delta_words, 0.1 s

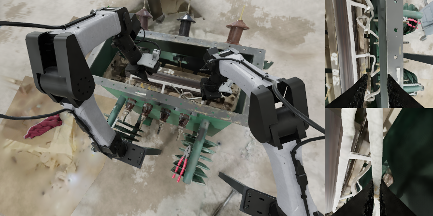R 86 683 250, -27 94 -20, 15 -17 -97, 10. L -152 543 310, 26 92 -30, -39 -18 -90, 35. Camera 1461, -16 94 29, 99 16 0

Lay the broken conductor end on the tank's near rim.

R left 6 down 14 away 1 cw 1 tipleft 1 close 10 L right 0 open 1
